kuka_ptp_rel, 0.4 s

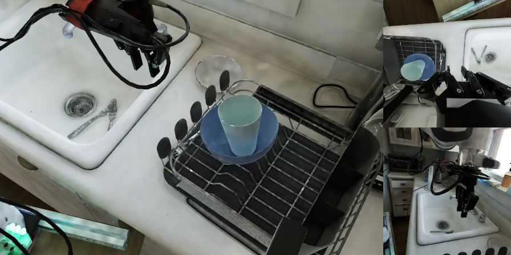R joints -19 -23 -20 -137 -16 115 -9, 314 -301 265, -6 -9 -99, 34 94 -11, 39. Camera -128 -498 756, 54 13 -83, 23 -97 0

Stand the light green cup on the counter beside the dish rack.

PTP_REL {A1 -3.15, A2 10.29, A3 -2.63, A4 5.48, A5 -5.78, A6 8.01, A7 4.32}
GRIP(39.9)
